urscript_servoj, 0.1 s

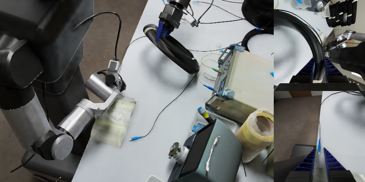R joints -23 -20 69 -102 -39 52 -117, 111 143 16, -13 68 -72, 99 10 -8, 29. L joints -21 67 -11 -82 120 95 112, 281 253 232, -16 -80 -58, -36 -50 79, 30. Camera 407 -479 1004, -16 52 -84, 96 29 0
servoj([-0.4054, -0.3459, 1.2054, -1.7760, -0.6746, 0.8990, -2.0336]) # right
rq_move(184) # right
servoj([-0.3640, 1.1631, -0.1895, -1.4320, 2.0962, 1.6623, 1.9549]) # left
rq_move(181) # left

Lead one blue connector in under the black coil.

servoj([-0.4067, -0.3420, 1.2091, -1.7592, -0.6796, 0.8867, -2.0446]) # right
rq_move(186) # right
rq_move(255) # left
